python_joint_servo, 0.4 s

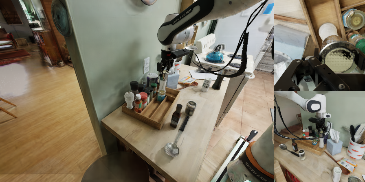R joints -3 9 -7 -114 2 124 -16, 582 -93 179, 0 0 -100, -7 100 0, 66. Camera 105 481 533, 67 -48 -57, -58 -81 0
arm.servo_j([-0.048, 0.154, -0.118, -1.987, 0.042, 2.165, -0.278])
arm.gripper.move(0.066)

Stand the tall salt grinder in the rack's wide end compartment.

arm.servo_j([-0.048, 0.152, -0.118, -1.992, 0.042, 2.169, -0.280])
arm.gripper.move(0.032)
